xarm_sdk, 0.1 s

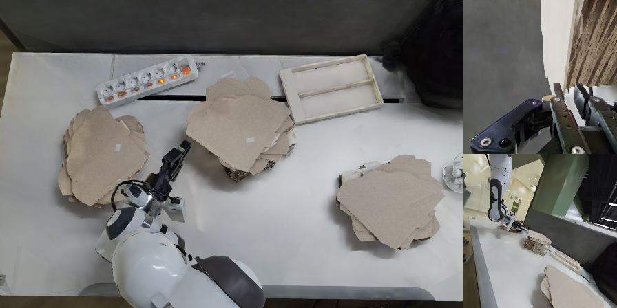R 611 290 130, 85 -50 -14, -12 7 -99, 20. Camera 255 167 1193, 30 0 -95, 0 -100 0
arm.set_servo_cartesian([611.4, 290.1, 130.1, -98.1, -0.2, -120.4])
arm.set_gripper_position(193)

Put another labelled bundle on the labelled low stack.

arm.set_servo_cartesian([627.1, 284.4, 124.6, -94.6, -0.3, -120.5])
arm.set_gripper_position(194)
